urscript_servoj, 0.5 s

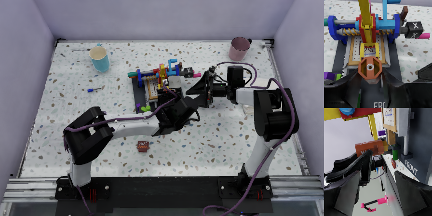R joints 4 108 54 11 -71 51, 340 -105 115, 16 96 -22, -9 -21 -97, 69. L joints -62 108 69 -1 -63 -37, 338 -15 127, 95 12 -30, 13 -99 0, 36. Camera -168 10 949, 48 0 -88, -1 -100 0
servoj([0.0737, 1.8889, 0.9409, 0.1927, -1.2398, 0.8968]) # right
rq_move(50) # right
servoj([-1.0797, 1.8865, 1.2100, -0.0249, -1.1014, -0.6500]) # left
rq_move(147) # left

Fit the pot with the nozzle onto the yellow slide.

rq_move(49) # right
servoj([-1.0798, 1.8879, 1.2065, -0.0262, -1.1334, -0.6588]) # left
rq_move(255) # left
